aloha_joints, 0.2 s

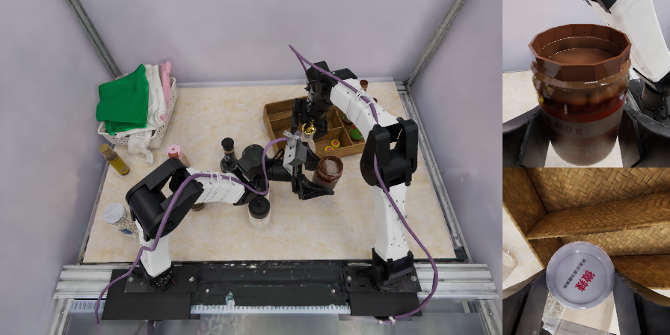R joints 18 130 119 -65 -13 27, 431 -112 99, 14 29 -95, -11 -95 -30, 61. L joints -51 110 55 69 48 -11, 209 -153 218, -17 -97 17, -99 17 1, 61. Camera -110 22 860, 49 3 -87, 0 -100 -4
[-0.893, 1.928, 0.964, 1.206, 0.843, -0.186, 0.69, 0.311, 2.262, 2.070, -1.128, -0.221, 0.465, 0.69]

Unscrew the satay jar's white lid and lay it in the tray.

[-0.893, 1.928, 0.964, 1.206, 0.843, -0.186, 0.53, 0.309, 2.266, 2.082, -1.143, -0.244, 0.459, 0.52]
